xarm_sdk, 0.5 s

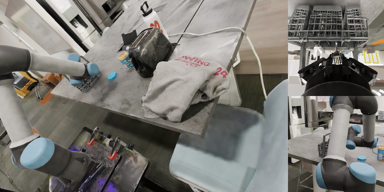R 508 530 159, 7 89 -44, -100 8 0, 23. Camera 134 -720 501, 39 70 -60, 47 -71 -52
arm.set_servo_cartesian([508.1, 529.9, 159.2, -179.8, 63.7, -94.5])
arm.set_gripper_position(232)

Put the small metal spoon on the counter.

arm.set_servo_cartesian([506.4, 508.0, 180.6, -180.4, 71.7, -95.2])
arm.set_gripper_position(4)
